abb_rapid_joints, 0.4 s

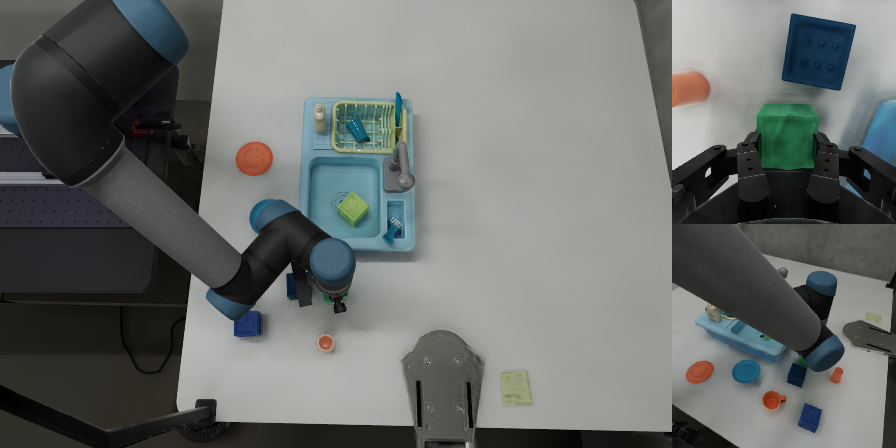R joints -219 -45 97 -142 -90 128, 586 -295 63, 0 0 -100, -23 97 0, 43. Camera 594 -456 1095, -1 29 -96, 100 2 0
MoveAbsJ [-218.6,-45.0,96.7,-141.6,-89.8,128.0], vmax, fine, tool0;
g_MoveTo 42.5;

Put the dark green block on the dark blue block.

MoveAbsJ [-219.4,-52.4,99.0,-136.6,-89.9,130.9], vmax, fine, tool0;
g_MoveTo 2.3;
